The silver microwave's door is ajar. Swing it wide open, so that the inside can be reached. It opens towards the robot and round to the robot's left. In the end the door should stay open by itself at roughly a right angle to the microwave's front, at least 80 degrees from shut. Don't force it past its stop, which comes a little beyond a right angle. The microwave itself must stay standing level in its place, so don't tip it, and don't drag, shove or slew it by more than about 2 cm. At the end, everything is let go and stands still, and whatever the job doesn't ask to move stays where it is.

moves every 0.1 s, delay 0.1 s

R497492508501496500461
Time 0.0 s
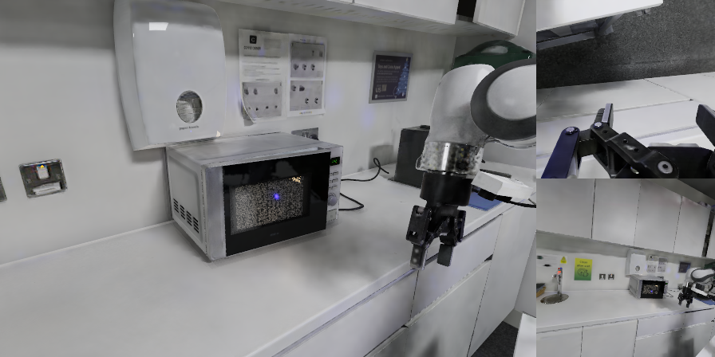C517 R572579372484596476420474447087e673483318

R494484516503491500461
R488472532505484500465
R484462543507478500474
R481457552507474499483
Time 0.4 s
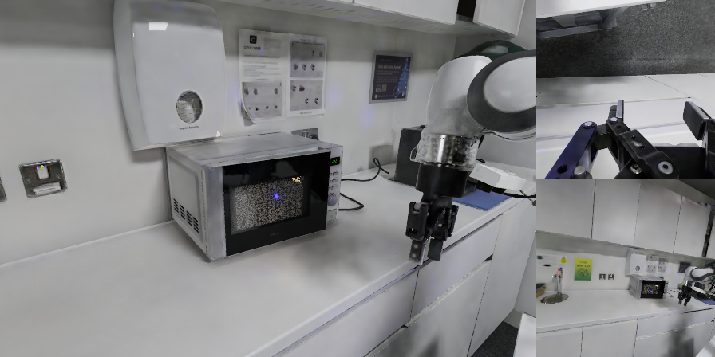C517 R570575377485597480425475439061e672482320

R479457556507472498492
R478460558507472497500
R477462560507472497500
R478467556506474497500
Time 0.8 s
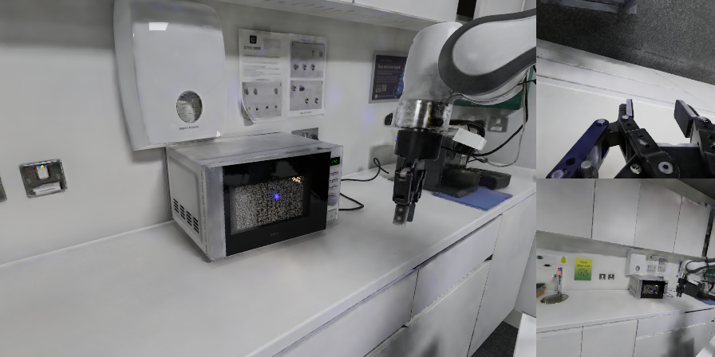C517 R565563392488598486443482420048e664478327

R480470551505476497500
R482474546505478497500
R483475544505479497500
R484476544505479497500
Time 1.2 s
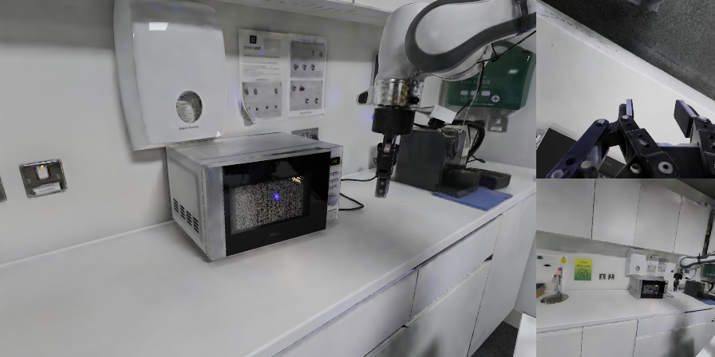C517 R559555406492599490463488408048e655476335

R485476543505480498500
R485477545505480498500
R484477546505480498500
R484478544505481498500
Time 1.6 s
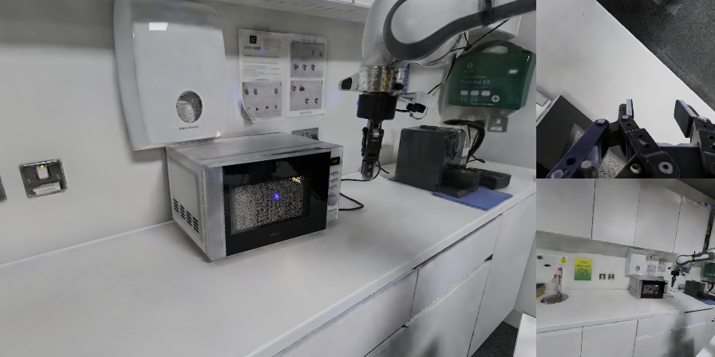C517 R554549418493600495481494402048e647475342

R484479545506480498500
R483480547506480497500
R484481545506480497500
R483482547506480497500
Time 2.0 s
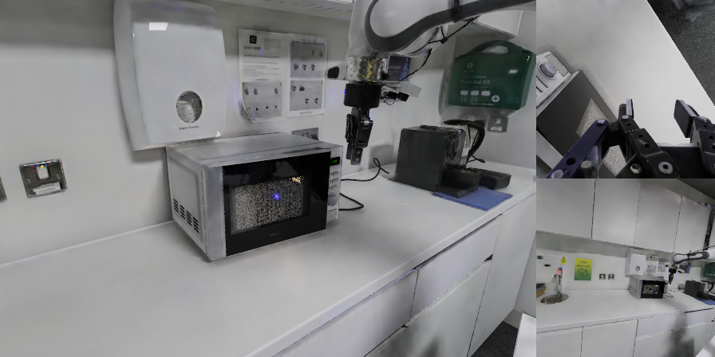C517 R549544431494600500499500400048e640476347

R483483548506480498500
R484484547506481498500
R484485549506481498500
R484486549506481498500
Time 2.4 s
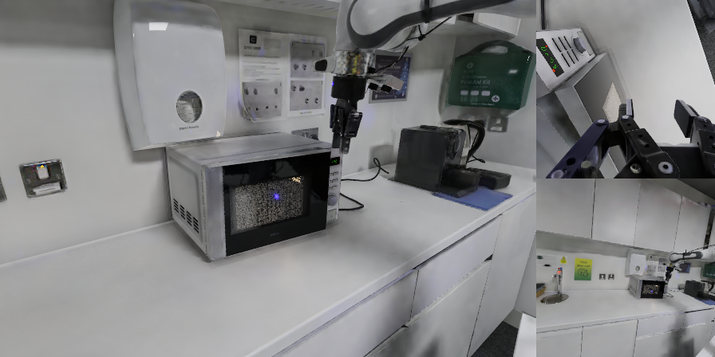C517 R544540443493600505517506402048e632478353

R484488547506482498500
R489490537504486498500
R490492532503488498500
R491493528503489498500
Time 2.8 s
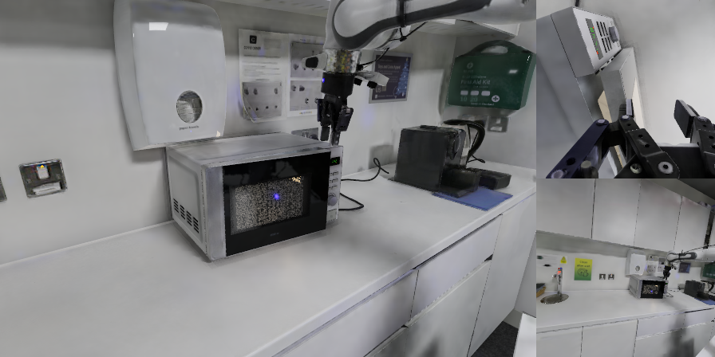C517 R540538454493599509532511406048e625480359

R492493526503490499500
R494494523502491499500
R495494520502492499500
R496494517501493500500
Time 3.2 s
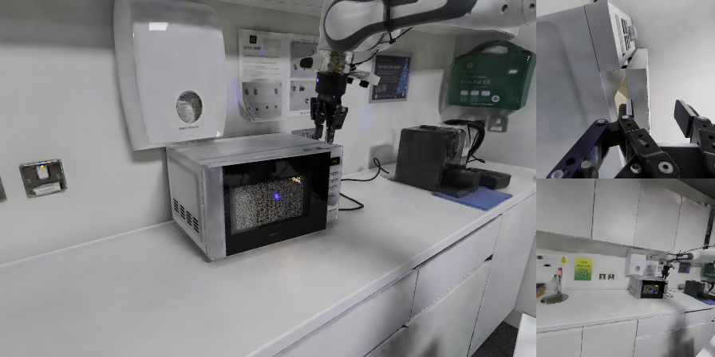C517 R537538460493599512540514409048e621482363

R496494515501494500500
R496494514501494500500
R496494513501494500500
R496494512501495500500
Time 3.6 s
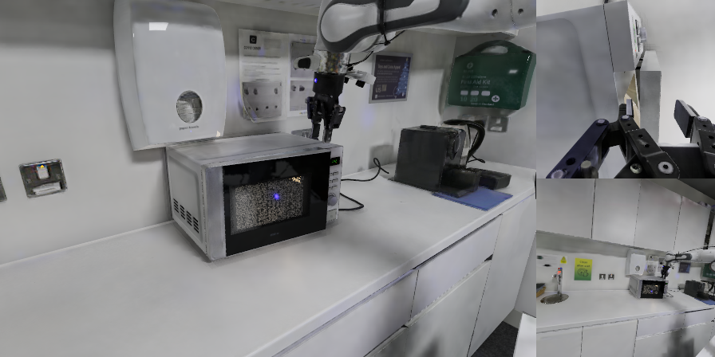C517 R536538464493599513545515412048e619484365

R497495510500496500500
R499495507
R500495505
R500495504
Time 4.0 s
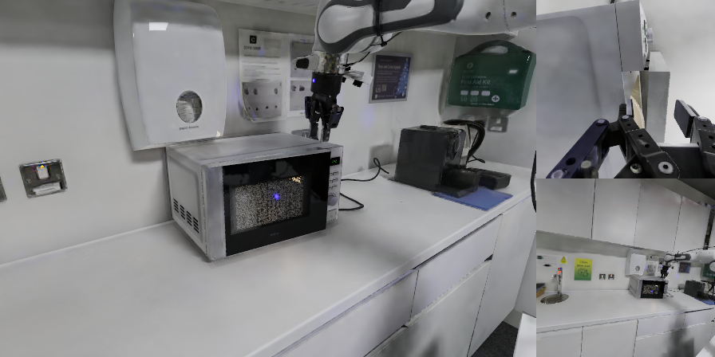C517 R535538466493599514547516413048e618485366

R501494503
R501495503
R500496502
R500497501
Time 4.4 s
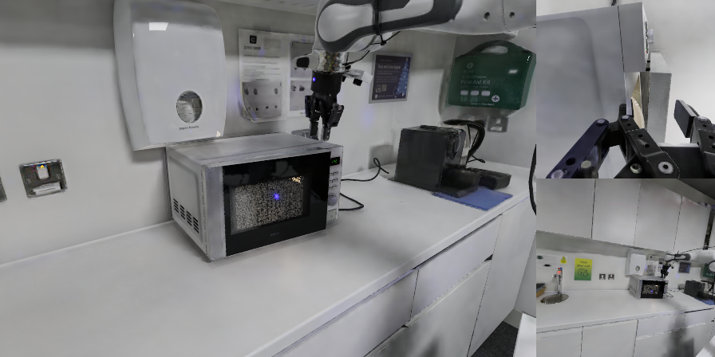C517 R535537466493599514548515413048e617485367

hold
hold
hold
hold
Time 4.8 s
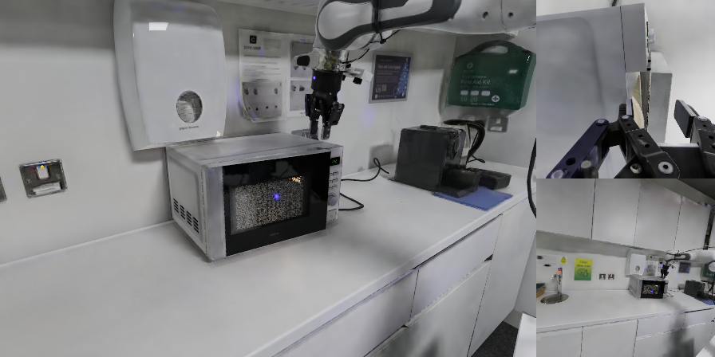C517 R535536467492599513548515414048e617485367

hold
R500503498
R501506496
R501512495
R502518493
R501522493501501501500
R500524494
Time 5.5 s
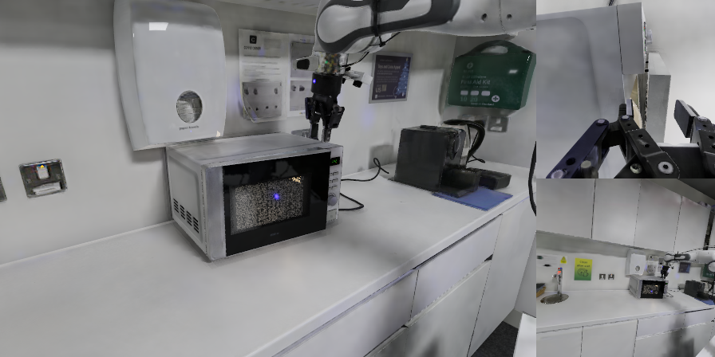C517 R536539466493599512548514414048e617485367

R500525494
R501525493
R501524493
R501523493
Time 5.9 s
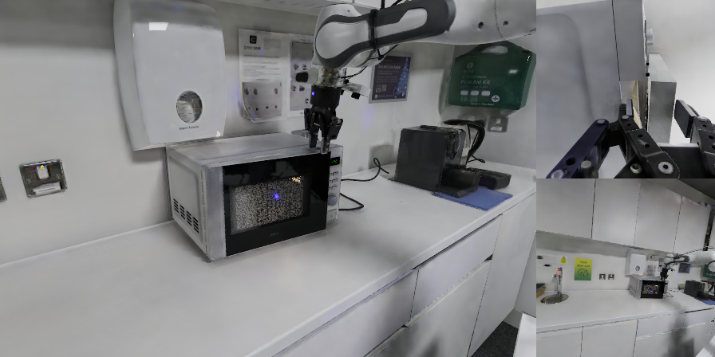C517 R535547467493599512548513414048e617485367

R502517491502502502500
R500500500500500500500
R500500500
R499496501
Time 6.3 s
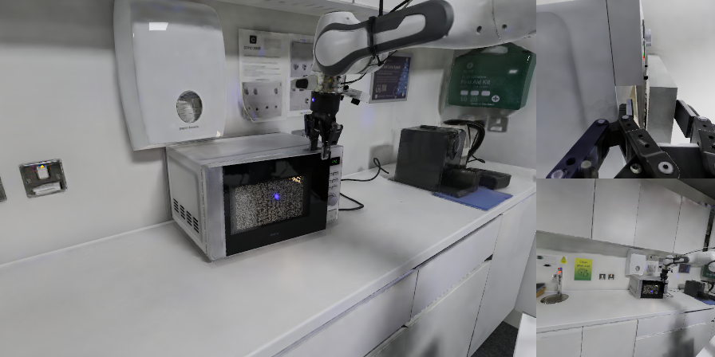C517 R536549466494599511549513413048e617485367

R499497501
hold
hold
hold
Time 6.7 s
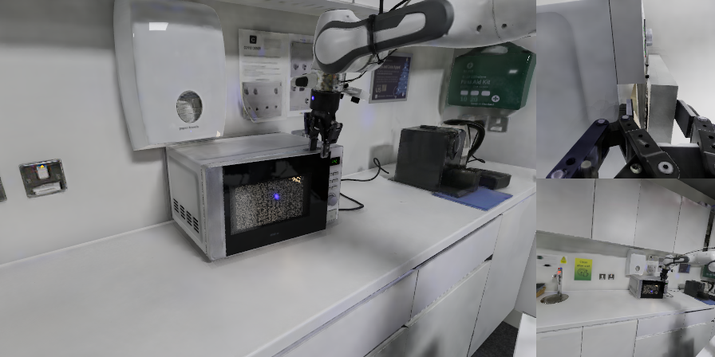C517 R535549467494599511548513414048e617485367

hold
R501500497501501501500
R502500494502501502500
R503501492502501502500
R504502491502501502500
R504505491502501502500
R504507491502501502500
R503505491502501502500
R502506491502501502500
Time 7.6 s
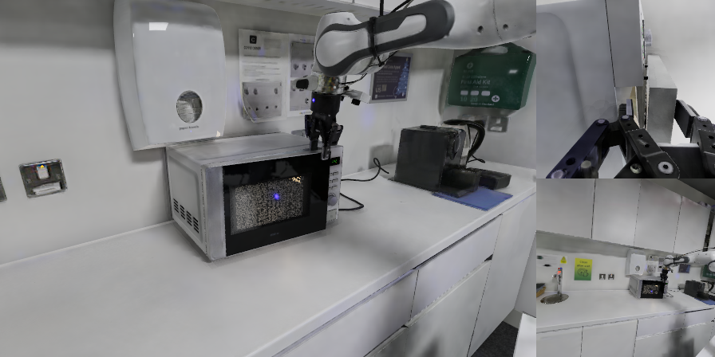C517 R536550466494599511548513413048e617485367

R502506491502501502500
R502506491502501502500
R502504491502501502500
R502501491502501502500
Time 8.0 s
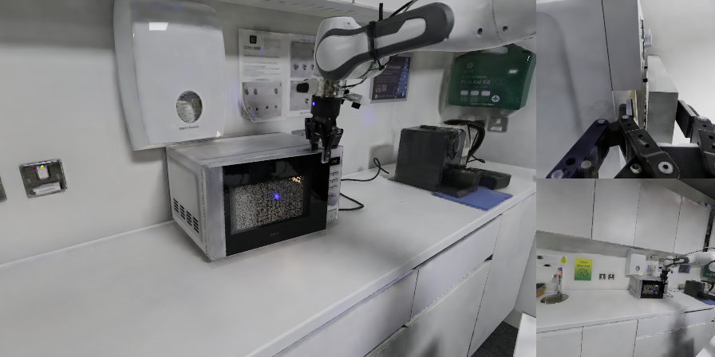C517 R536552466494599511548513413048e618485367

R501499491502501502500
R501498491502501502500
R502500491
R504503493
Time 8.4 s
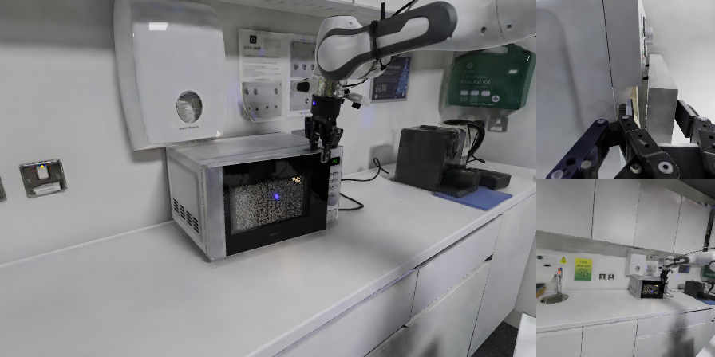C517 R535551466492599513548515414048e618484366

R504505496
R503506499
R502504501
R501502503
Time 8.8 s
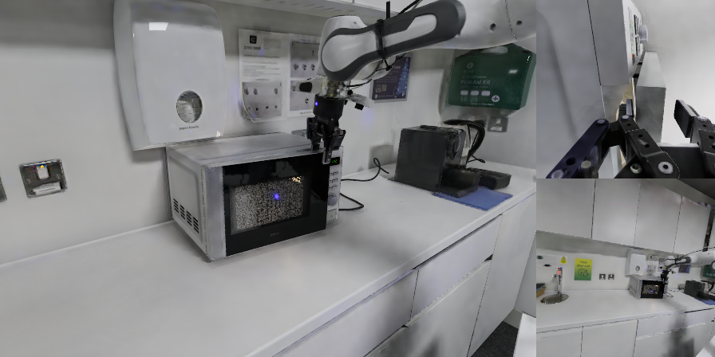C517 R536552464491599512547515413048e620483364

R500500503
R499499503
R499499502
R498499502
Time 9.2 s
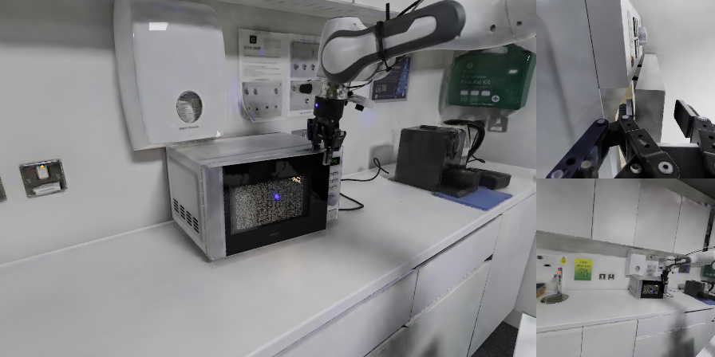C517 R537552464492599513547515413048e620483364

R498499502
R498499502
R498499502
R499499502
R499500502
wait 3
R501502497500502500500
R502502493
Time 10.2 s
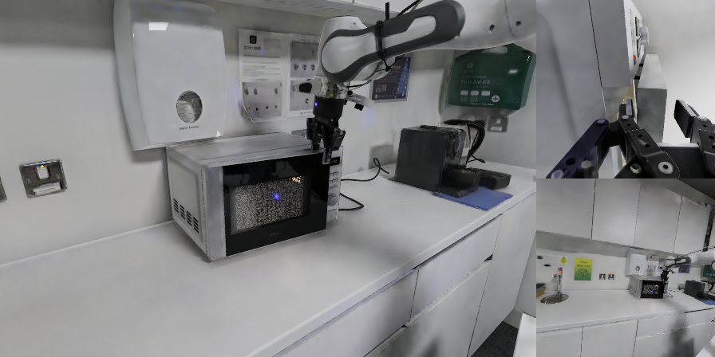C517 R536552464492599513547516413048e620483364

R507501482500507500500
R513501471500510500500
R518501458500513500500
R522499448500515501500
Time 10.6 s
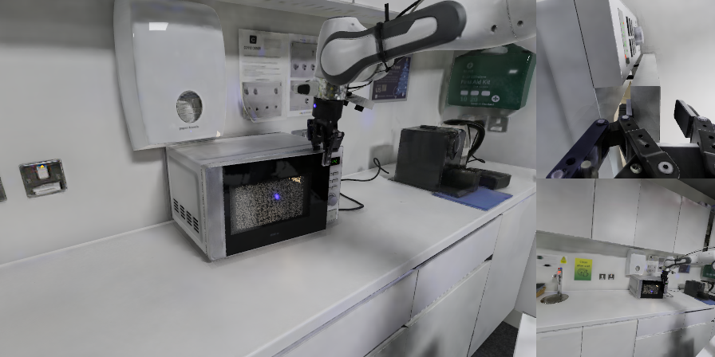C517 R537553462494599514540515410048e621482363

R522499449500514502500
R521499446500514502500
R521500444500515502500
R520502442500516502500
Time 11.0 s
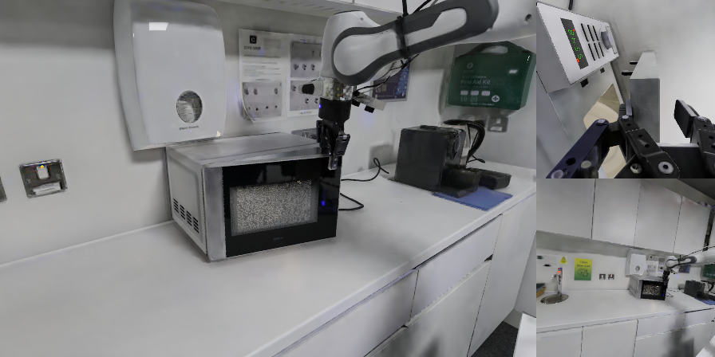C517 R540552450497599515526515405048e628479356

R517502454500511502500
R515502453500512502500
R514503452500513502500
R513503447500516501500
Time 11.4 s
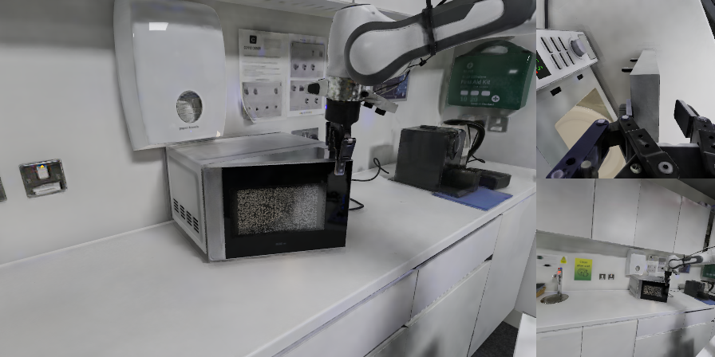C517 R542552438498599516512516402048e634477350

R512503457500511501500
R511502454500512500500
R510502452499513500500
R509502446499516500500
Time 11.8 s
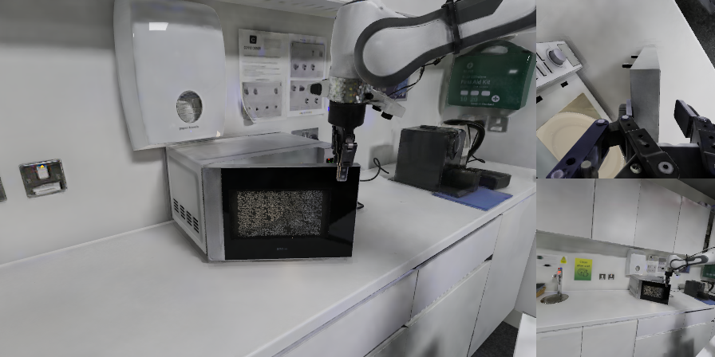C517 R542552427499599516498516401048e639476345

R510502457499511500500
R508502456499512500500
R507502454499514499500
R505502449499516499500
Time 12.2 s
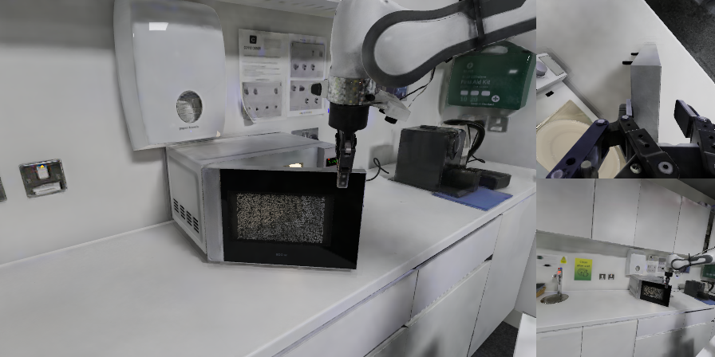C517 R541552415501599516484516403048e642475342

R506502459499511499500
R503502458499512499500
R501502457499514499500
R498503452498516499500
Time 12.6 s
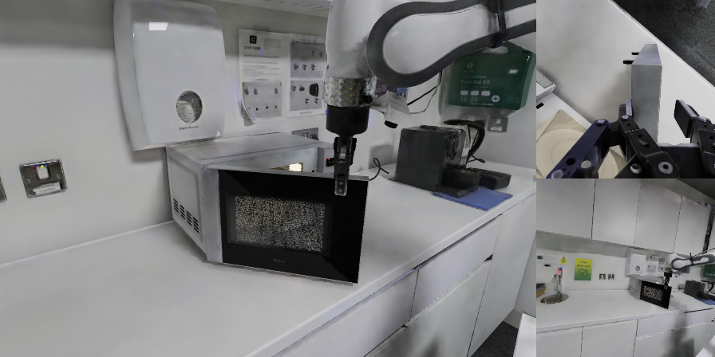C517 R538552404503599517471517406048e643475340

R501502461498512499500
R498502461498512499500
R494501459497514500500
R489500454497517500500
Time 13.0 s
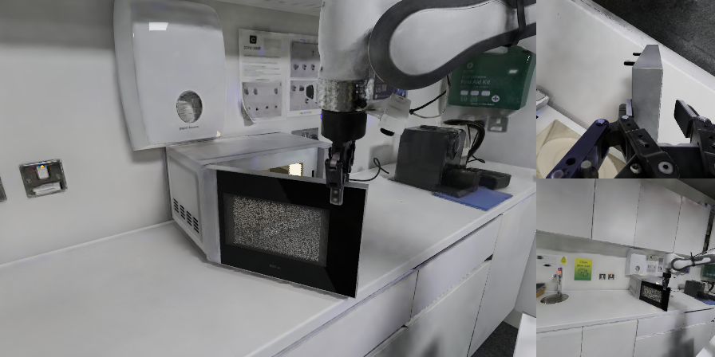C517 R535552393505598517458518411048e642475338

R492500463497512499500
R488501463496513499500
R483501463496514498500
R478502459496517498500
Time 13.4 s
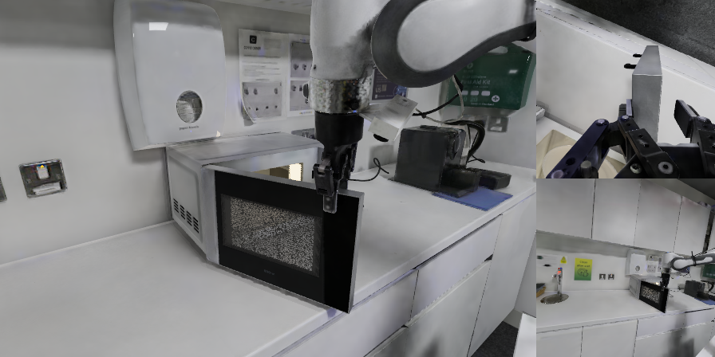C517 R531552383506598517446518418048e641475337

R483502468496512498500
R480502467496513498500
R477502467496515498500
R474501465496516498500
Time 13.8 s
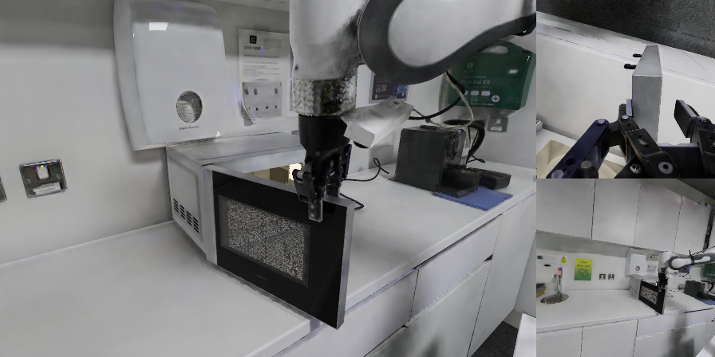C517 R524552374508598516435517426048e635476339

R478502470495512498500
R480502474495511498500
R483501478496510498500
R485501480496509498500
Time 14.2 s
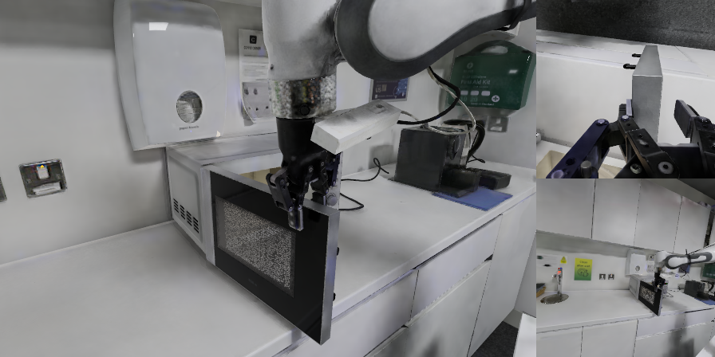C517 R517552367509599514426516435048e629477341

R487501481496508498500
R489501484497506498500
R492501486497505497500
R494500487497504497500
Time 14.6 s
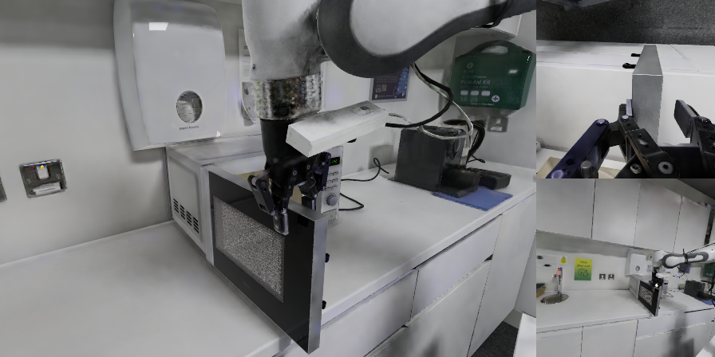C517 R512552363510599513421515440048e624478342

R495500488497504497500
R496500489497504497500
R496500489498504498500
R499500491498503498500
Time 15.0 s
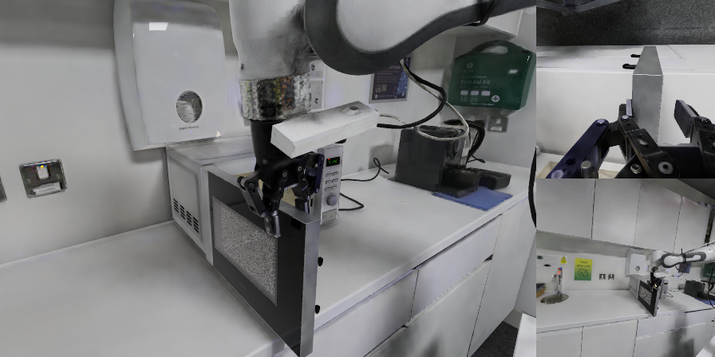C517 R509552361510599511419515444048e621479343

R501500492498502498500
R504500494498501497500
R505500494498500497500
R505500495498500497500
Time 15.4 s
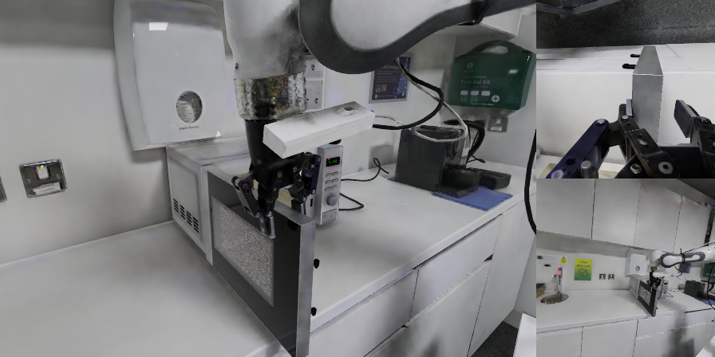C517 R508552360510599511418515445048e620479343

R506500495498500497500
R504500495
R503501496
R501501497
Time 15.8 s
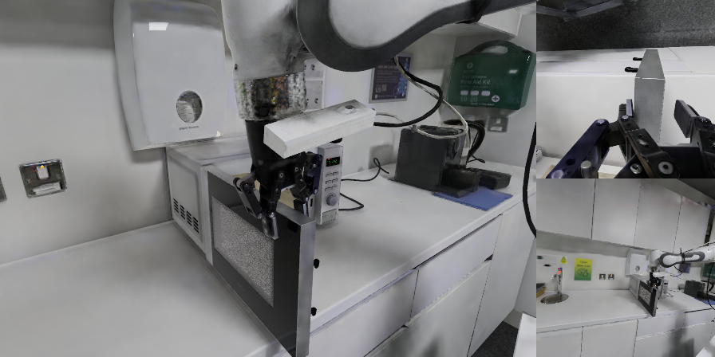C517 R509552360512599510418516445048e619480344

R501501498
hold
hold
hold
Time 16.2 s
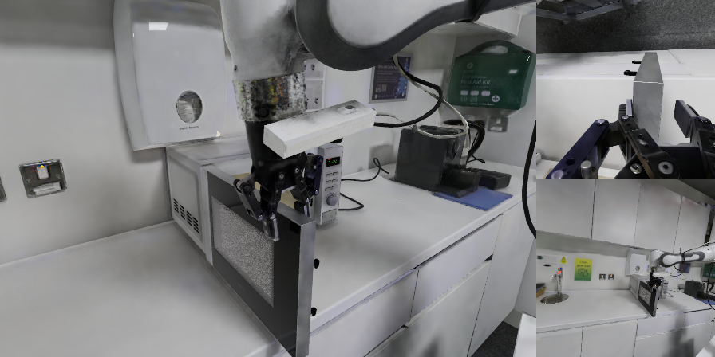C517 R509553359513599509418516445048e619480344

hold
R501488500500500500539
R501477500500500500539
R505458498500500501536
R509445496500499501527
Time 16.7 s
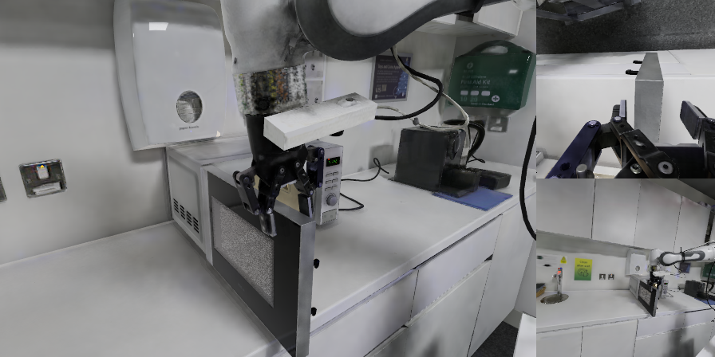C517 R509549359513599509418516446064e619480343

R517437492500499501518
R524435489500499501510
R519454492
R513474496
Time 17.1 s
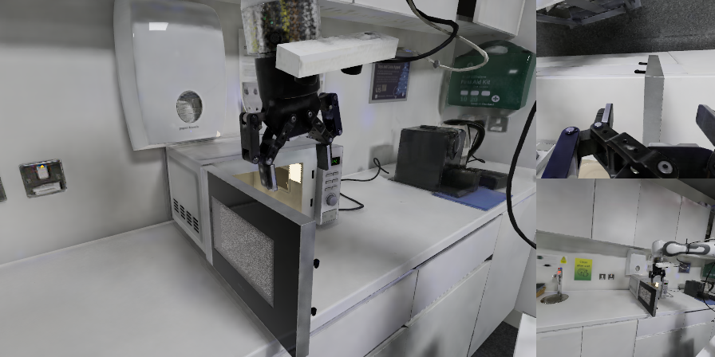C517 R513532356513599508417516446087e621479342

R506491499
R503501501
R502502502
R501502502
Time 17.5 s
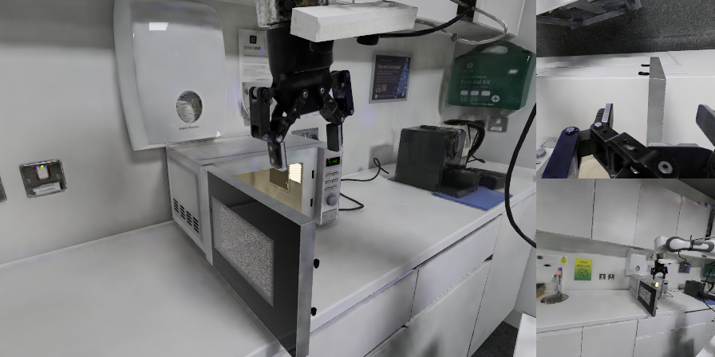C517 R515527355512599509417515446087e624478341

R501502502
R501502502
R501502502
R501501502
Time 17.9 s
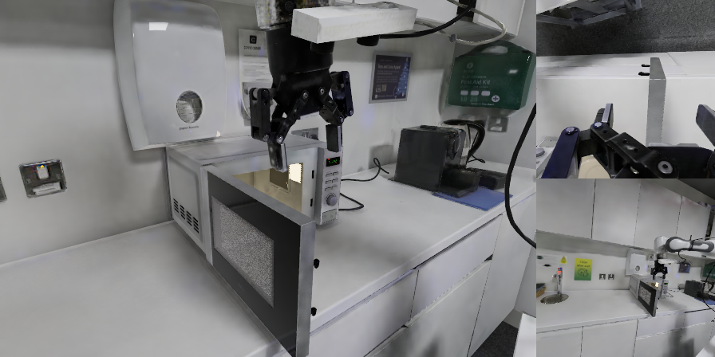C517 R515527355513599509418515445087e623478342

hold
hold
hold
hold
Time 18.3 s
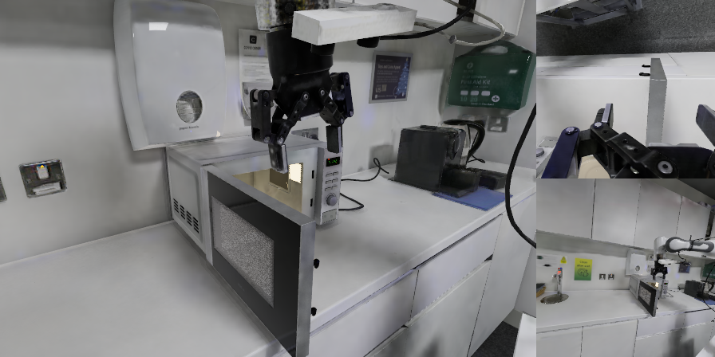C517 R516527356513599509418516445087e623478342

hold
hold
hold
hold
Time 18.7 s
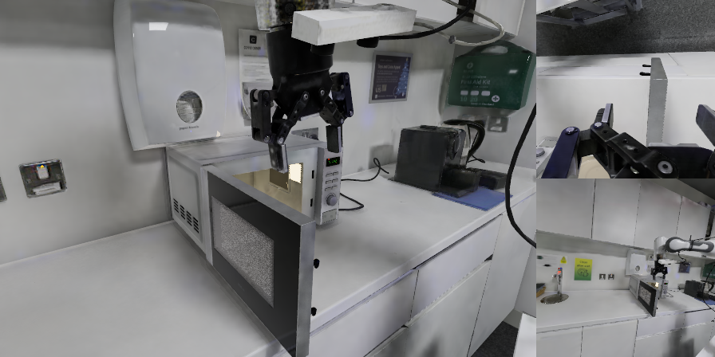C517 R516527356513599509418516445087e623478342

hold
hold
hold
hold
